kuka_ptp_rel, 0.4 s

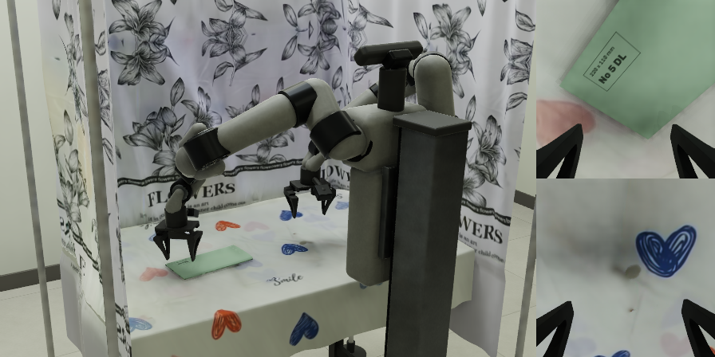R joints -83 35 -100 -102 -20 -11 -53, 343 -50 102, 1 1 -100, 24 97 1, 89. L joints -41 65 -55 -102 18 58 -47, 388 339 48, -5 -4 -100, -75 -66 6, 69. Camera -1131 1080 824, 79 -53 -32, -56 -83 0

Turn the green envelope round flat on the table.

R: PTP_REL {A1 -0.58, A2 0.69, A3 -0.78, A4 -0.79, A5 -0.05, A6 0.76, A7 -0.17}
R: GRIP(89.7)
L: PTP_REL {A1 0.63, A2 0.42, A3 0.83, A4 -0.55, A5 1.71, A6 0.99, A7 1.77}
L: GRIP(70.1)
